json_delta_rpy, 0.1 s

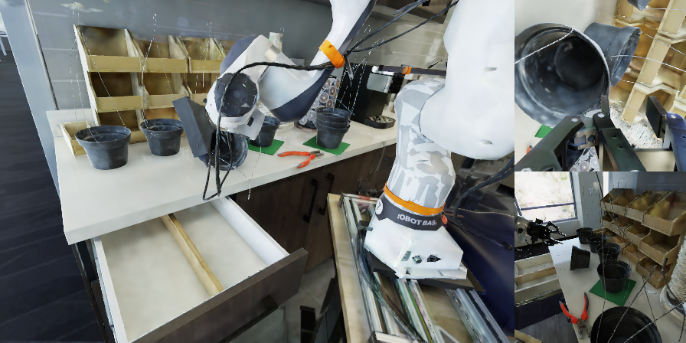R 494 -175 177, 35 -85 -41, 45 -23 86, 40. Camera 282 511 396, 11 -88 -47, -98 -17 9

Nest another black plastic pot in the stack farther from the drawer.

{"arm": {"rotation": {"roll": 0.1, "pitch": -0.1, "yaw": -0.1}}}
